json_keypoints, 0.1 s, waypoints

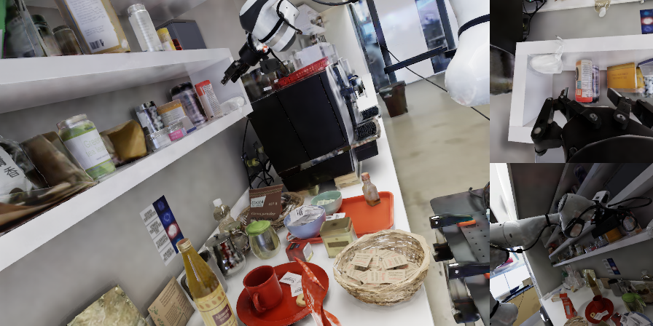R 710 -406 597, 91 -8 -42, 9 100 0, 88. Camera 253 757 551, 39 -90 -20, -88 -30 -37
{"arm": {"points": [601.2, -396.4, 647.3, 705.3, -459.6, 597.3, 714.6, -352.0, 597.5]}}

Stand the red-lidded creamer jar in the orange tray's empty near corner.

{"arm": {"points": [655.3, -400.1, 637.4, 759.6, -462.3, 586.7, 768.1, -354.8, 587.0]}}
